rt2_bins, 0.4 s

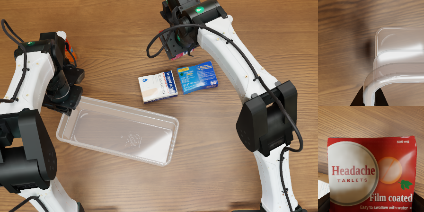R 482 -30 135, 30 13 -94, 41 -91 0, 67. L 313 287 89, -19 4 -98, -27 -96 1, 9. Camera 28 37 923, 33 -1 -94, -3 -100 0

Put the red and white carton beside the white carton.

0 116 132 124 129 128 186 88 128 128 128 128 128 128 255
